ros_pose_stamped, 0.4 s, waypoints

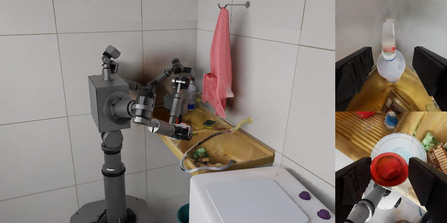R 344 -38 124, 19 33 -92, 52 -83 -19, 50. L 630 382 262, 62 53 -58, 65 -76 0, 56. Camera -333 -1597 795, 35 87 -34, 93 -37 0
right_pose: {position: {x: 0.3435, y: -0.0376, z: 0.1236}, orientation: {x: -0.947, y: -0.256, z: -0.138, w: 0.137}}
right_gripper: {position: 0.0497}
left_pose: {position: {x: 0.6301, y: 0.3816, z: 0.2618}, orientation: {x: -0.833, y: -0.308, z: -0.433, w: 0.157}}
left_gripper: {position: 0.0558}

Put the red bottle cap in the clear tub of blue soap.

right_pose: {position: {x: 0.3473, y: -0.0359, z: 0.0998}, orientation: {x: -0.953, y: -0.258, z: -0.116, w: 0.111}}
right_gripper: {position: 0.0085}
left_pose: {position: {x: 0.6306, y: 0.3806, z: 0.2643}, orientation: {x: -0.835, y: -0.305, z: -0.429, w: 0.160}}
left_gripper: {position: 0.0562}
